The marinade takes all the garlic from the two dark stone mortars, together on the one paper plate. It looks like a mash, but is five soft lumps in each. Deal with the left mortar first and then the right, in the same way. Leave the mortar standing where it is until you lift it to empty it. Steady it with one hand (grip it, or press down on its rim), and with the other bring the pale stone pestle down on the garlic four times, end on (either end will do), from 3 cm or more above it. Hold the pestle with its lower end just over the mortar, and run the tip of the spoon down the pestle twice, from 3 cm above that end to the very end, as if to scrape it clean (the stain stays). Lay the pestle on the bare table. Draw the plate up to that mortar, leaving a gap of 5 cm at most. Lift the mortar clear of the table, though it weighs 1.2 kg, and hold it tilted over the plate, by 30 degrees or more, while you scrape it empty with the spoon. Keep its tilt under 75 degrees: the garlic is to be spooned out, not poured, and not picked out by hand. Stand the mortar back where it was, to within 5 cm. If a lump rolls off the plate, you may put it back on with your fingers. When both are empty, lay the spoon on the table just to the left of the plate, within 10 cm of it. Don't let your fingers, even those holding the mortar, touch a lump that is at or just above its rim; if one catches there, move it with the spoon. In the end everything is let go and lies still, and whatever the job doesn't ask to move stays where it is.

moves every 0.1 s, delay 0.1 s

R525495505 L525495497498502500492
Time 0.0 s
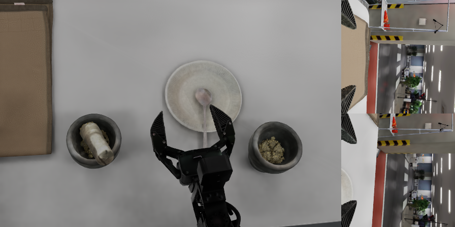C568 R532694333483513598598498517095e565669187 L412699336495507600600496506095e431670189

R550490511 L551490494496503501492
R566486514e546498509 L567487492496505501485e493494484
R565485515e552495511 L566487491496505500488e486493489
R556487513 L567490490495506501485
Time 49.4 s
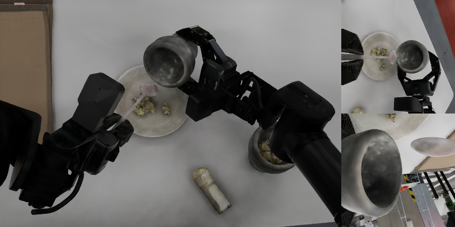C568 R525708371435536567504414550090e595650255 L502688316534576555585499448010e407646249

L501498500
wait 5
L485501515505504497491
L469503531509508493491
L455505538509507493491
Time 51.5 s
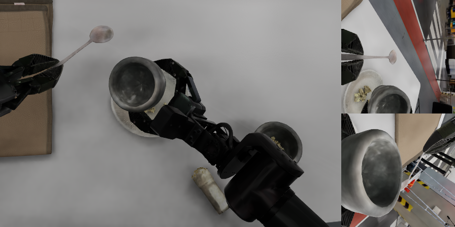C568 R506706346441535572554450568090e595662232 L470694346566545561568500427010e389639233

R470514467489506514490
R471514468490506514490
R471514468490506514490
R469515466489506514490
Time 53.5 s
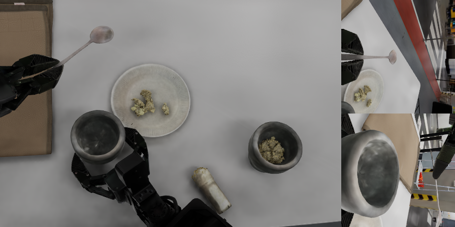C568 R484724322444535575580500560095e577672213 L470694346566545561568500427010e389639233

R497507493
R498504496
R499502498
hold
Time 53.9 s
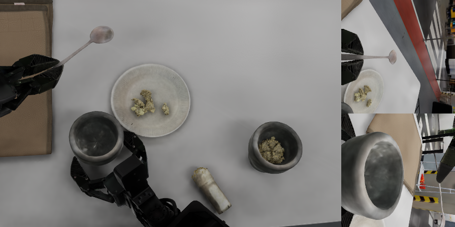C568 R484726320443535574579501561095e577672213 L470694346566545561568500427010e389639233

hold
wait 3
R508498489
R517496477
R522496472
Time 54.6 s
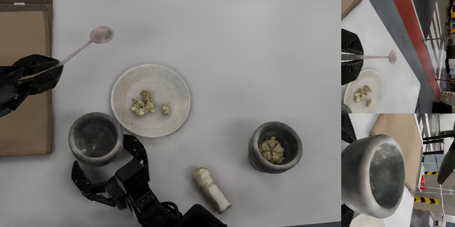C568 R486726315443536573579501561095e580671210 L470694346566545561568500427010e389639233

R522494474
R527493480495501496500
R533492486490501492500
R536483495487501490491
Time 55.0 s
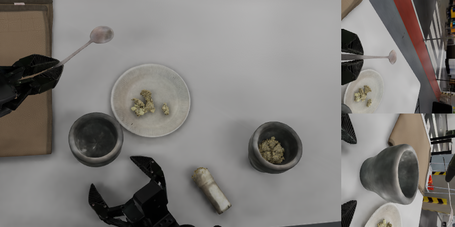C568 R496727306445544571579501561095e589668204 L470694346566545561568500427010e389639233

R537484497484502488491
R538479502485502488487
R538479503485501488490
R540480505485501487489
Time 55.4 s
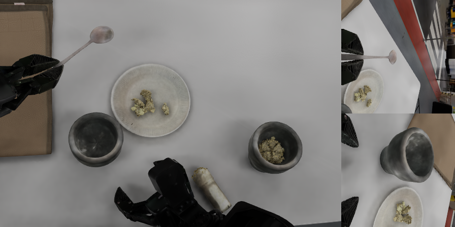C568 R511724301456571555580502560084e595666208 L470694346566545561568500427010e389639233

R538479506485502488492
R538480507485502488489
R538482507485502488492
R549486502481502484490e536460579
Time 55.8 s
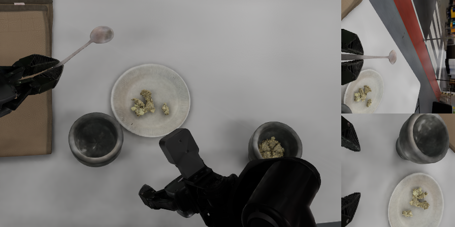C568 R523720299469587538581503559073e591667222 L470694346566545561568500427010e389639233

R558483500477502481493e541445584
R562481500476502481490e541436581
R568481501475504480493e537431575
R563483504480505481495e529438559
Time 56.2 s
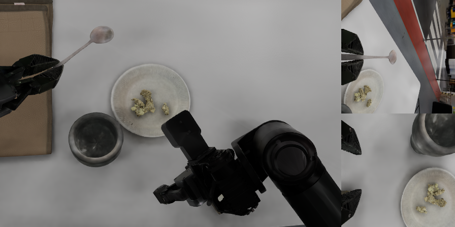C568 R532717296480596520579504561063e599656241 L470694346566545561568500427010e389639233

R551487506486505485500e520450542
R526495507495502492500
R505499503
R501499502
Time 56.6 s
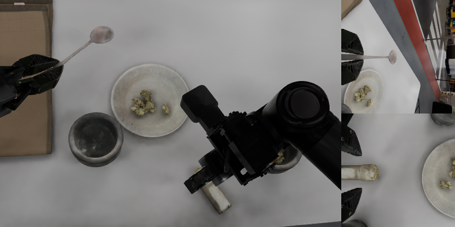C568 R547714297497600504582500557059e605641256 L470694346566545561568500427010e389639233

R500498503
R500498503
R500498502
R500498501
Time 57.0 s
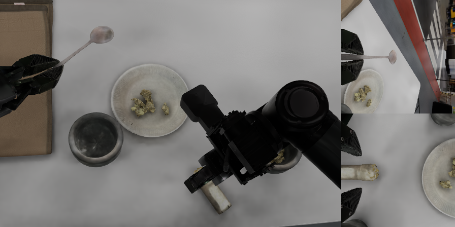C568 R547714297497600504582500557059e605641256 L470694346566545561568500427010e389639233

hold
hold
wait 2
R500512501
R500525501
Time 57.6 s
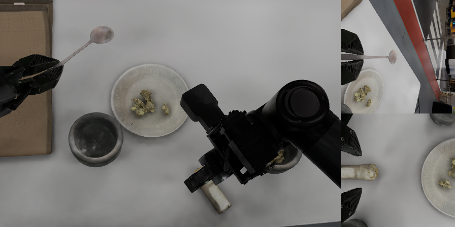C568 R547714298497600505582500557059e605641256 L470694346566545561568500427010e389639233

R498528498
R498524498e500500500
R498517499e505492503
R502511500
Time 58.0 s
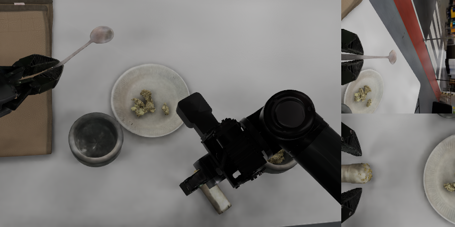C568 R546725298497600505582500557059e603644255 L470694346566545561568500427010e389639233

R500505499500500500460
R500502499500500500460
R500501499500500500460
R500501499500500500463
